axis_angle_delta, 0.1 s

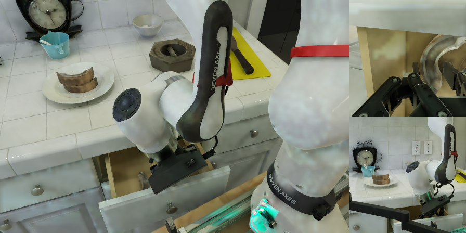R 240 115 69, -3 -41 -91, 17 90 -41, 40. Camera -130 374 714, 62 -38 -69, -51 -86 1

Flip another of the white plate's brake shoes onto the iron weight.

position: 0.1 -0.1 6.1; rotation: 0.19 -0.15 0.97 0.3; gripper: 4.0
